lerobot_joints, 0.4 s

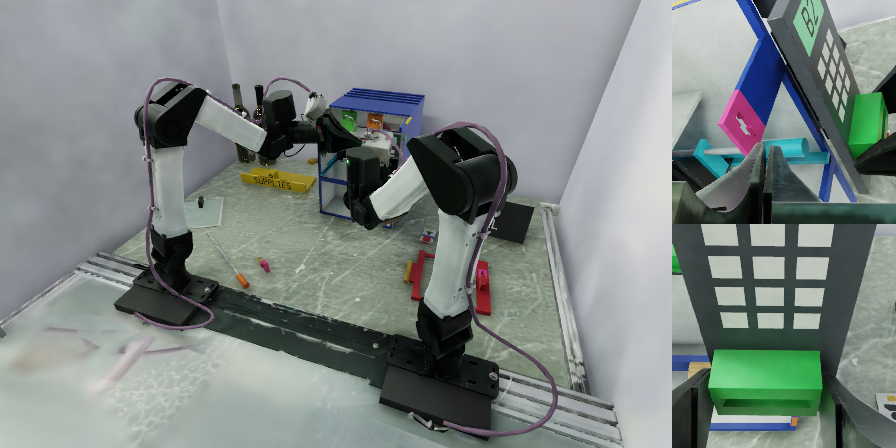R joints 50 91 39 50 52 1, 359 -88 194, 100 -5 -3, -5 -100 1, 46. L joints -25 101 61 48 56 18, 386 -7 271, 18 -98 9, -89 -20 -41, 0. Camera -447 -266 627, 77 29 -58, 35 -94 0
{"right_j1.pos": 49.9, "right_j2.pos": 91.2, "right_j3.pos": 38.7, "right_j4.pos": 49.9, "right_j5.pos": 52.4, "right_j6.pos": 1.4, "right_grip.pos": 53, "left_j1.pos": -24.6, "left_j2.pos": 101.4, "left_j3.pos": 61.2, "left_j4.pos": 48.0, "left_j5.pos": 55.7, "left_j6.pos": 18.4, "left_grip.pos": 0}

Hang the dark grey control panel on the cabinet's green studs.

{"right_j1.pos": 49.5, "right_j2.pos": 92.0, "right_j3.pos": 39.3, "right_j4.pos": 50.5, "right_j5.pos": 50.9, "right_j6.pos": 1.6, "right_grip.pos": 0, "left_j1.pos": -24.6, "left_j2.pos": 101.4, "left_j3.pos": 61.2, "left_j4.pos": 48.0, "left_j5.pos": 55.7, "left_j6.pos": 18.4, "left_grip.pos": 0}
